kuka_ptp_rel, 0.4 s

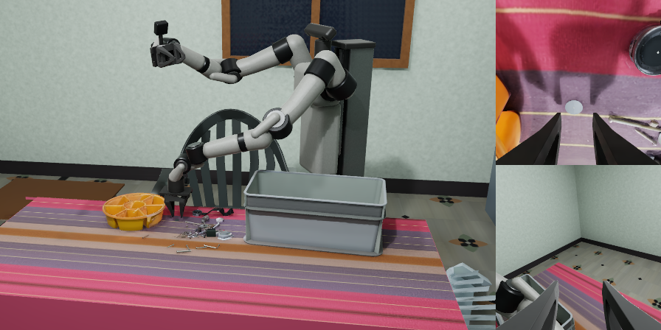R joints -60 16 -14 -75 47 34 -84, 529 43 560, -25 97 3, 96 25 -10, 37. L joints -44 7 -43 -51 -47 -1 -74, 562 75 26, 0 0 -100, -89 46 -1, 27. Camera 922 1757 829, -33 -88 -34, -94 35 0

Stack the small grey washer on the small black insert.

R: GRIP(37.6)
L: PTP_REL {A1 0.04, A2 -1.44, A3 1.42, A4 2.41, A5 -1.48, A6 -1.28, A7 0.50}
L: GRIP(26.6)
